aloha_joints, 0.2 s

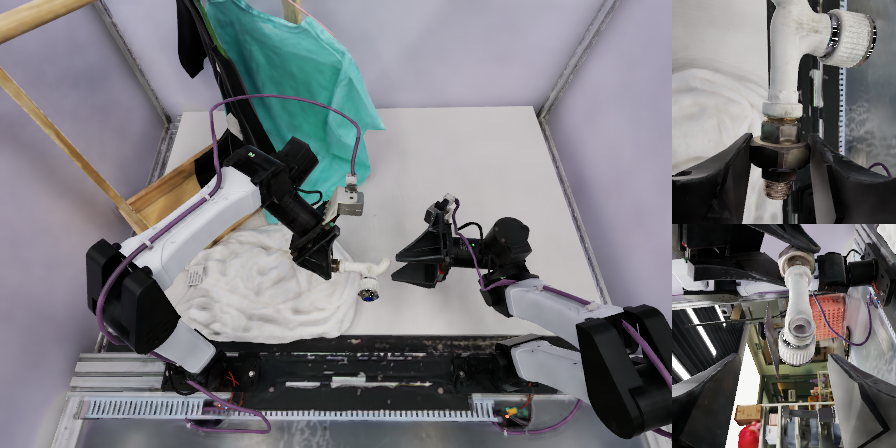R joints 15 69 15 55 -70 97, 165 -82 216, 9 100 1, -12 2 -99, 66. L joints -35 92 83 -72 49 41, 169 51 206, -35 -67 -65, -89 2 46, 41. Camera -110 13 856, 49 3 -87, 1 -100 -3
[-0.604, 1.602, 1.443, -1.259, 0.849, 0.724, 0.48, 0.263, 1.208, 0.258, 0.965, -1.215, 1.699, 0.77]

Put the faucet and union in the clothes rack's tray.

[-0.569, 1.462, 1.263, -1.016, 0.815, 0.422, 0.00, 0.263, 1.222, 0.235, 0.966, -1.254, 1.698, 0.78]
